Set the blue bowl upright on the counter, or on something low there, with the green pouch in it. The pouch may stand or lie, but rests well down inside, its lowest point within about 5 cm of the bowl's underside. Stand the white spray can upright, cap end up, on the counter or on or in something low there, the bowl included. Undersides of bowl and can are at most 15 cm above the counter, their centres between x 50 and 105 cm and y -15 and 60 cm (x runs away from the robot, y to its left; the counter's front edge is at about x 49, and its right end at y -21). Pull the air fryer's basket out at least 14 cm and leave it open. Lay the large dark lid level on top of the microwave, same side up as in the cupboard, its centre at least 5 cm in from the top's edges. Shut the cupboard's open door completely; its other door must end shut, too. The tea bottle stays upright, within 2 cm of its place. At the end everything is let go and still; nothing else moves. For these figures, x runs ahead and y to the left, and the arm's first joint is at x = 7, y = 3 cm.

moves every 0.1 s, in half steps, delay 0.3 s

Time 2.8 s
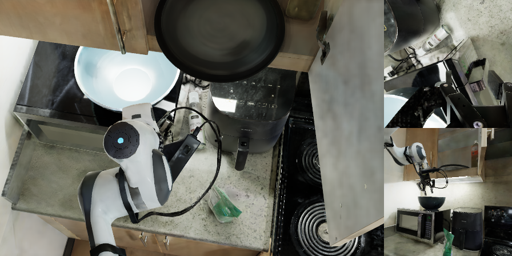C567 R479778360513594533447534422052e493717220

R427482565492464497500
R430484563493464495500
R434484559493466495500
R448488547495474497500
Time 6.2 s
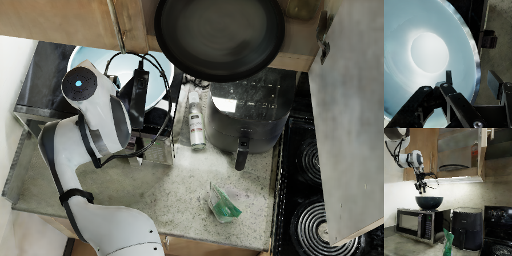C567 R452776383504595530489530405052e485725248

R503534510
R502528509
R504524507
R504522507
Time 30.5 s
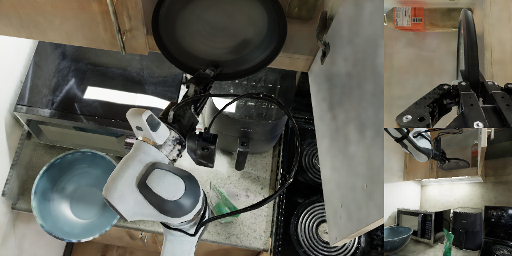C567 R515708374554500584501600499015e482718207

R496506403
R496506400
R496506393
R496506409
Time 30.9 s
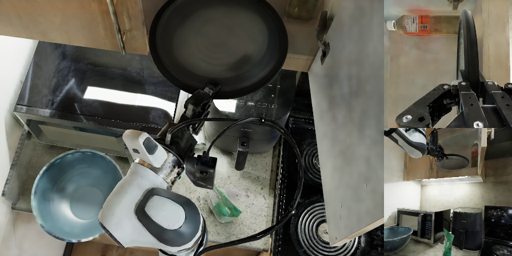C567 R514706361554500584501600499015e478721194

R493506406
R493506403
R492506396
R495506412
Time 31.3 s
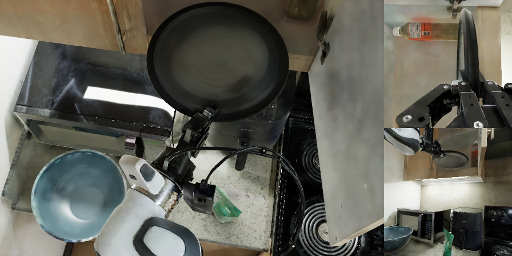C567 R513706348554500584501600500015e476725183

R493510409
R492514404
R490518396
R494516413
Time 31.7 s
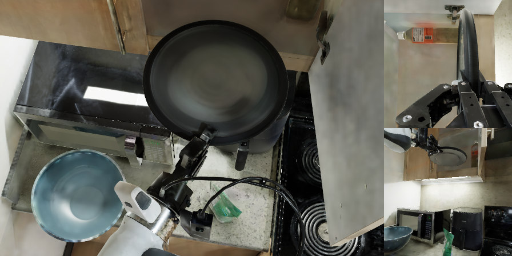C567 R511706336554500584501600500015e475731172

R484538432
R471560451500506503490
R462578464500506503490
R469562474500508503490
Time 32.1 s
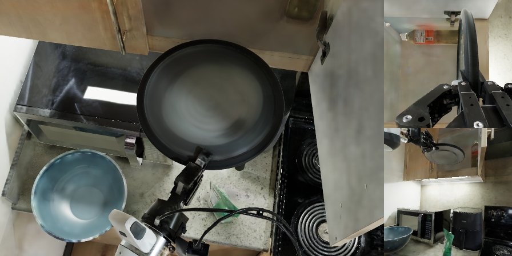C567 R509707326553500585501600500015e476738162

R467562480503508503490
R466562487504508505490
R458572494504508505490
R469558495505510503490
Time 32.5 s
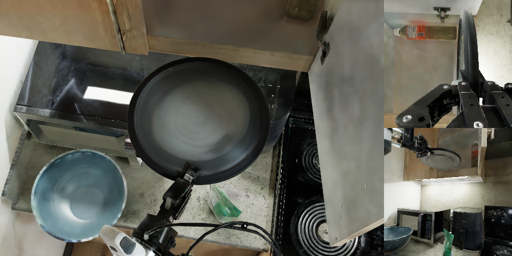C567 R503718322552501586502600498015e475743157

R469558495507510502490
R470556496507510502490
R466562497508510501490
R478546495508512501490
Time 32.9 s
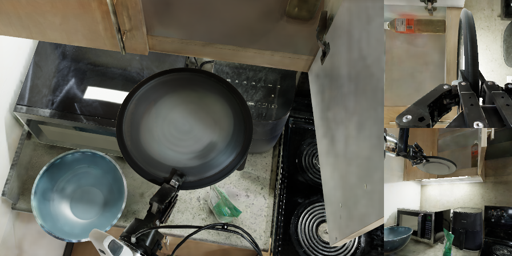C567 R496728323551503586501600496015e473745156

R477546498510512499490
R476548502510512499490
R470554508510510499490
R477542507509510498490
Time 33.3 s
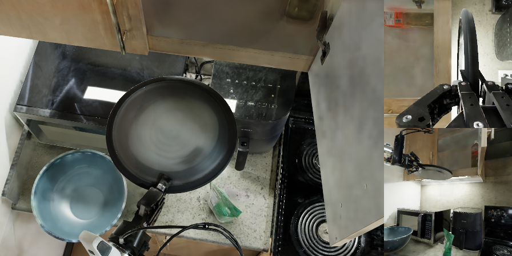C567 R489740324551504586500600496015e469747156

R476542515507510499490
R472542526508510501490
R463550537508510501490
R472540535508508501490
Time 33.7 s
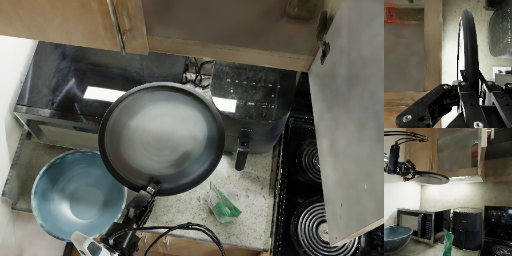C567 R483749325551503586500600496015e466747157

R468534546508508501490
R465528554508508501490e459464566
R455530565508508501490e455458580
R461522559507506502490
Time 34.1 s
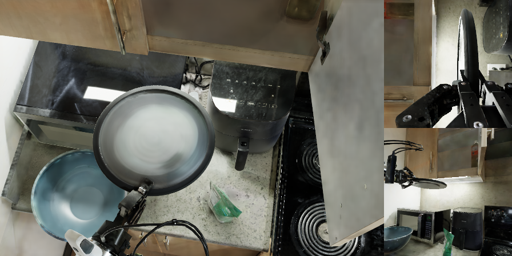C567 R477759329552503585500600496015e460746161

R461522568507506502490
R459520575507504502490
R454522584508504501490
R462514572510504502490
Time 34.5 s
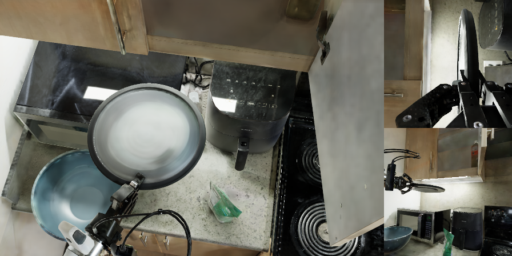C567 R472766334553503585501600496015e456743168

R460514576510504502490
R457514579510504502490
R452518586510504502490
R460512574510504502490
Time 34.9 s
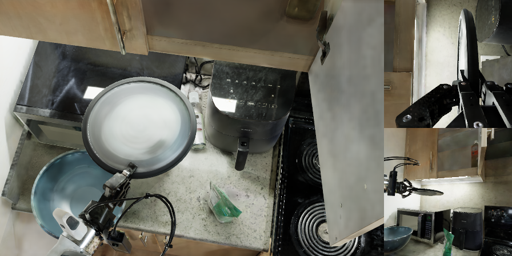C567 R465772344553503585501600496015e450739179

R459512578508504503490
R455512580510504505490
R449516585511502504490
R457510573511502504490
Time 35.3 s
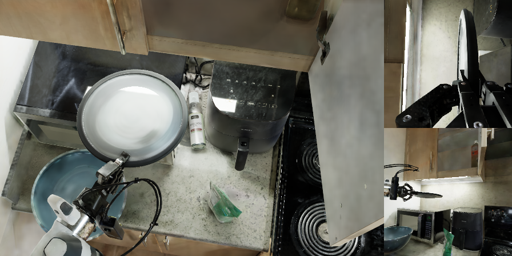C567 R460777352554503584502600495015e445738189

R459510575511502504490
R456510577511502504490
R448516584511502504490
R458508570511504504490
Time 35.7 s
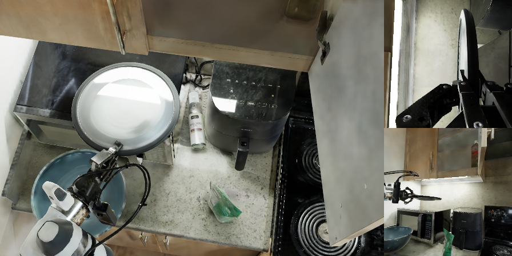C567 R455783361554503584502600495015e441738201

R461518565512504505490
R464528560512504505490
R463538558512504505490
R472550545514506504490
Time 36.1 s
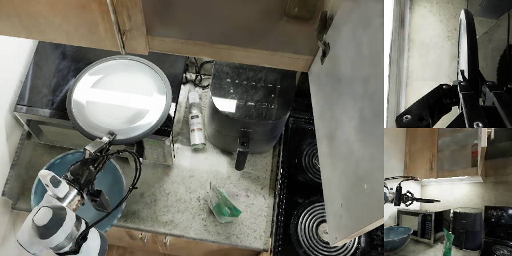C567 R448789372553504585502600494015e437740212

R480552533515506503490
R484548521517504501490
R487528516517504501490
R486518515515504503490
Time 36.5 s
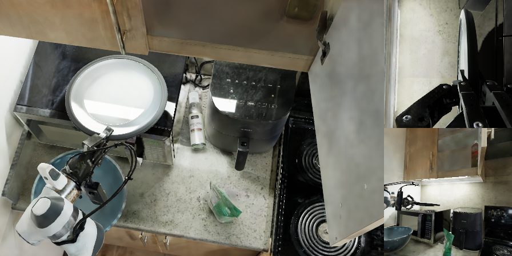C567 R445799377553506584501600492015e433744219

R488520513513502502490
R489524512511502504490
R489522512508502503490
R489524512505502503490
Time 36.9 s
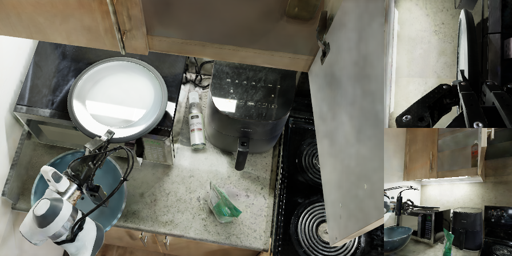C567 R445804377554502584502600496015e429750220

R491528511504502505490
R491532511504502505490
R492534509504502505490
R492536509
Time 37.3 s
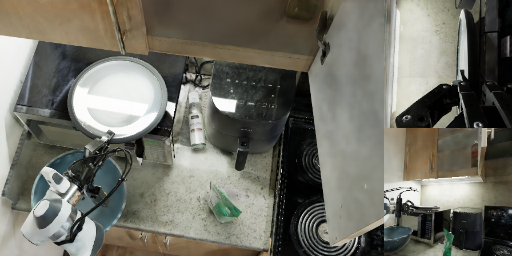C567 R445806378554500584502600498015e427752221

R492532509
R492526509
R492522509
R491520508
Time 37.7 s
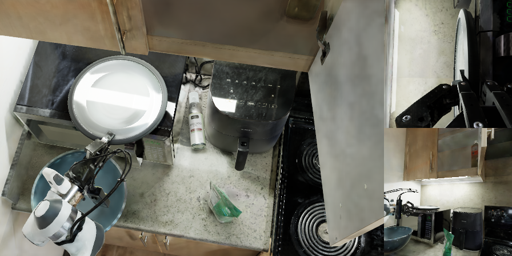C567 R445808378554500584502600499016e426753221

R491520508
R491516508
R494510505
R495506504
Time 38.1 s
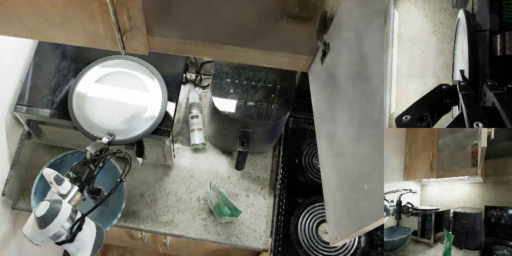C567 R445810378555500584501600499016e425755222

R497506500
R497506500
R497506497
R497506497
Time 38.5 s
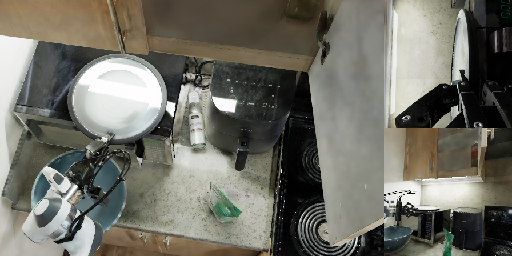C567 R444810379555499584501600500016e425755223

R497506497
R497506497
R497506497
R497506497
R497506497
R497506497
R497506497498500501536
R497506497498500501536
R497506497498500501536
R499494498500500500527
R486484475501500502518
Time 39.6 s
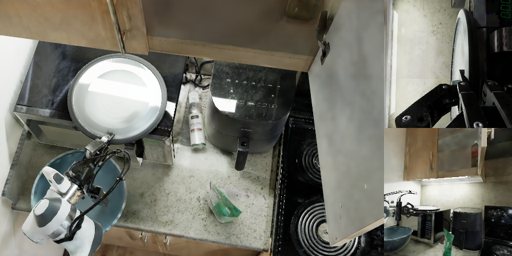C567 R444812379555500584500600500025e425756223

R470484449501500502509
R469482448
R483476425491500505500
R503470408482502510500
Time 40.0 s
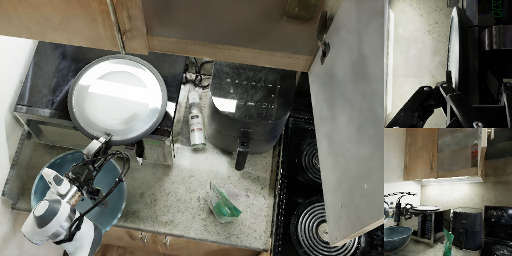C567 R442814378554501584499600499052e425755222

R519470418481504511500
R546474424467504517500
R569480433457502524500
R587486439449502530500
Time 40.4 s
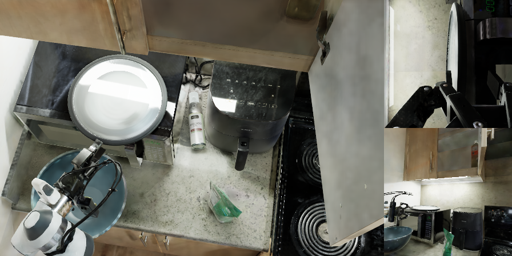C567 R436811369553505585497600496052e428751215

R590498439442500534500
R587516436436498536500
R580532434435496537500
R577546434435494537500
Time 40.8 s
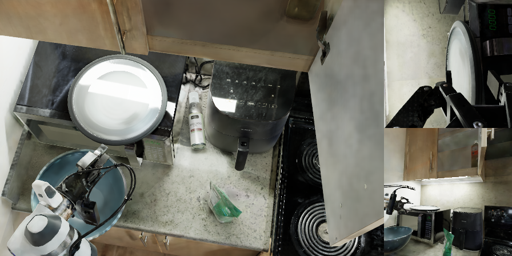C567 R444803364553518583489598485052e440738210

R577552436436494536500
R580552440441496532500
R584548444447498530500
R560546454462498520500
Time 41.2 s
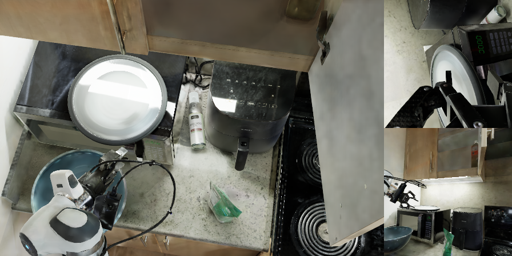C567 R456799357547549573471587461052e463723208

R563550457464500520500
R570556456463502521500
R567556458466502519500
R577560461463506518500
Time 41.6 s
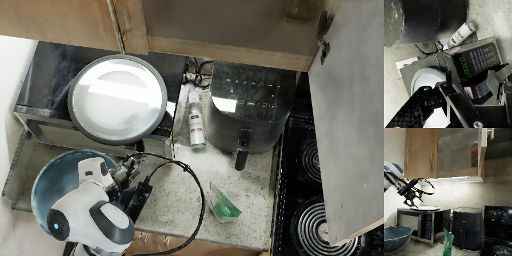C567 R469799352538571559456570443052e475720205

R581568459462508520500
R577568461463508518500
R581570462463510518500
R581572465463510518500
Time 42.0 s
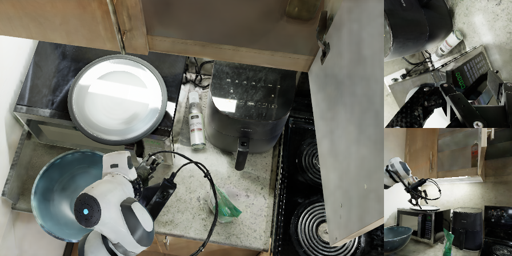C567 R480801349530582548446557438052e480719205

R581572468463512521500
R580572471463512521500
R582572472463512521500
R580572474463512521500
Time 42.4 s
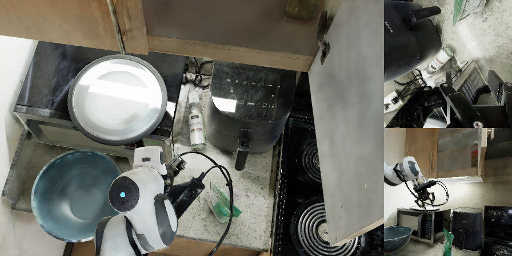C567 R494806347524590536436543436052e484718208

R583572474463512524500
R584572475464512523500
R578570478466512521500
R560564478469508516500
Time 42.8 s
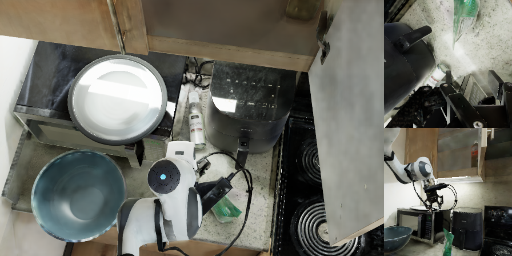C567 R507810345516596524426528438052e488717214

R547558478470506515500
R536554477474504512500
R532550476476502512500
R529550475478502511500
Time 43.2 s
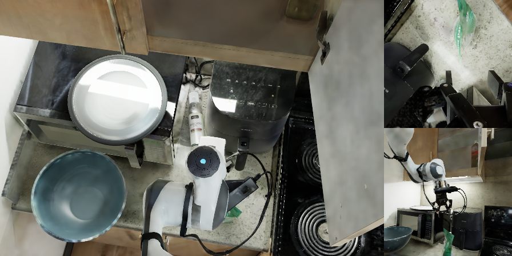C567 R518815344509599514420515442052e492717221

R523548475479500510500
R520546475478500508500
R516546473478500508500
R515544474481500508500
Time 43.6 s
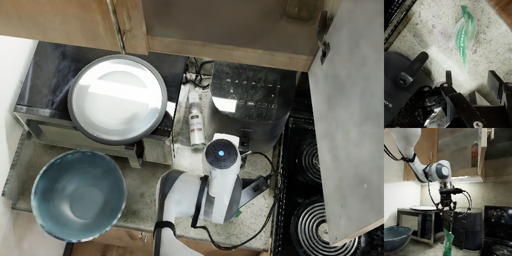C567 R523816344505599510418510444052e495718225

R515544474481500508500
R512544474482498507500
R506542474484496506500
R502540475484496506500
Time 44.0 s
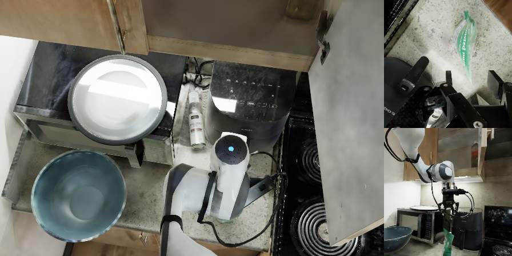C567 R526817344503600507416506446052e496718227

R498540473483496504500
R498538473484496503500
R498538473484496503500
R500534479489496502500
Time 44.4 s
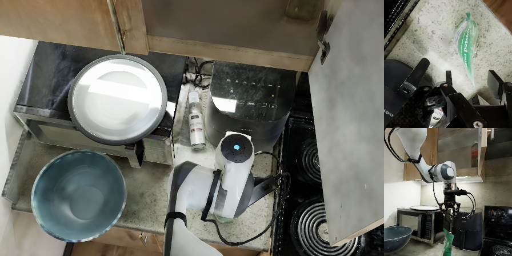C567 R527818344502600506416505446052e497718229

R501524486493498501500
R501512492
R500502494
R499496496
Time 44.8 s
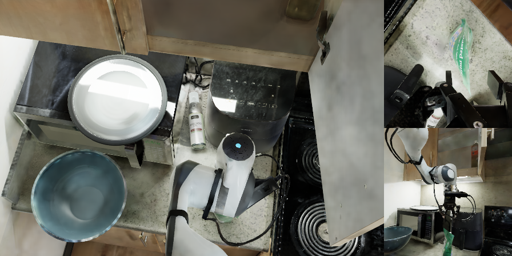C567 R527822342500600501416500445052e498719230

R499494498
R499494498
R500494497
R500494497
